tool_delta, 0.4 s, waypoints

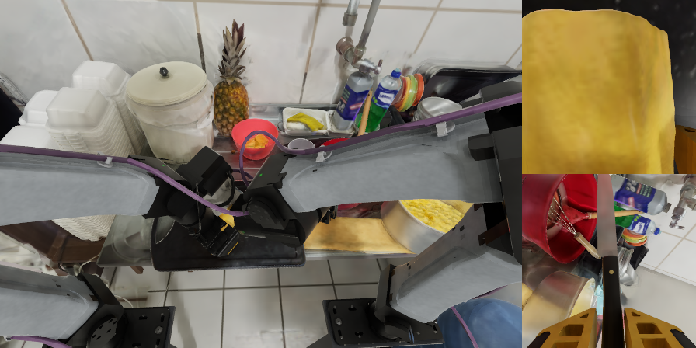R 157 363 310, 57 28 77, -6 -92 38, 15. L -86 504 266, 19 96 22, 76 0 -65, 81. Camera 532, 3 75 66, 100 -4 0

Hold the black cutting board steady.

R480519519504487507485 L505500493500501500501
